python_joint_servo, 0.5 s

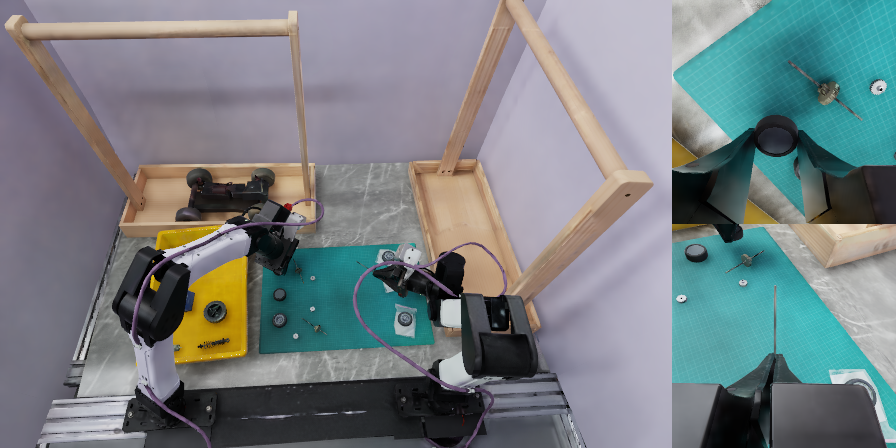R joints -6 85 16 47 -65 -27, 290 -187 89, 48 87 -15, 88 -46 12, 1. L joints -34 112 78 -35 2 -3, 345 75 44, 30 -23 -93, -51 -86 5, 35. Camera -156 -49 972, 57 -3 -82, -5 -100 1
right.servo_j([-0.110, 1.484, 0.274, 0.816, -1.136, -0.475])
right.gripper.move(0.001)
left.servo_j([-0.594, 1.954, 1.366, -0.606, 0.034, -0.059])
left.gripper.move(0.035)

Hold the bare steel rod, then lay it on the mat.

right.gripper.move(0.000)
left.servo_j([-0.598, 1.988, 1.352, -0.610, 0.001, -0.068])
left.gripper.move(0.022)
